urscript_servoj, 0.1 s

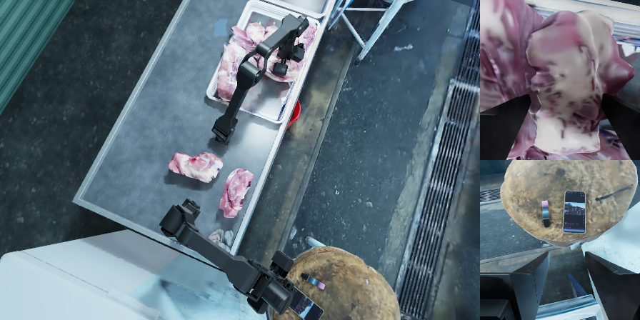R joints -11 94 90 -52 0 0, 412 -267 228, 55 -11 -83, -19 -98 0, 46. L joints 73 127 112 -75 0 66, 118 596 88, 0 -1 -100, 14 -99 1, 86. Camera 197 -86 1082, -8 18 -98, 92 39 0
servoj([-0.1996, 1.6389, 1.5626, -0.9028, -0.0021, -0.0013]) # right
rq_move(119) # right
servoj([1.2821, 2.2087, 1.9479, -1.3139, 0.0005, 1.1447]) # left
rq_move(0) # left

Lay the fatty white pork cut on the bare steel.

rq_move(117) # right
servoj([1.2771, 2.2098, 1.9261, -1.3217, 0.0076, 1.1347]) # left
